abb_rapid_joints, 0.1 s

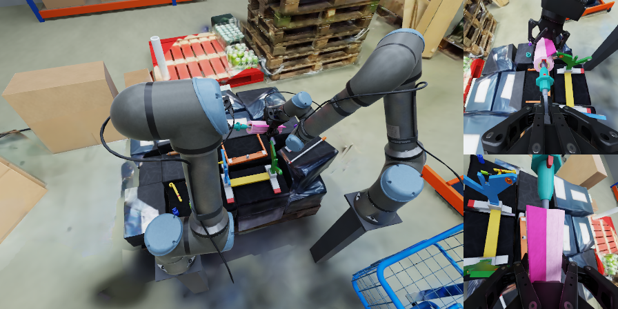R joints -50 -122 -125 7 92 -52, 541 -99 256, 38 39 -84, 91 -3 40, 69. L joints -96 -106 -122 -27 65 78, 511 97 338, 18 -47 -86, -98 -8 -16, 9. Camera -264 245 1146, 59 -12 -79, -22 -98 -1
T_ROB_R: MoveAbsJ [-49.8,-121.6,-124.6,7.5,92.3,-52.3], vmax, fine, tool0;
T_ROB_R: g_MoveTo 69.1;
T_ROB_L: MoveAbsJ [-95.7,-106.1,-121.9,-26.8,64.6,78.3], vmax, fine, tool0;
T_ROB_L: g_MoveTo 9.3;

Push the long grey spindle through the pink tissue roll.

T_ROB_R: MoveAbsJ [-49.4,-121.4,-124.4,7.2,92.0,-52.0], vmax, fine, tool0;
T_ROB_R: g_MoveTo 68.9;
T_ROB_L: MoveAbsJ [-96.0,-106.6,-121.6,-26.5,64.7,77.9], vmax, fine, tool0;
T_ROB_L: g_MoveTo 0.0;
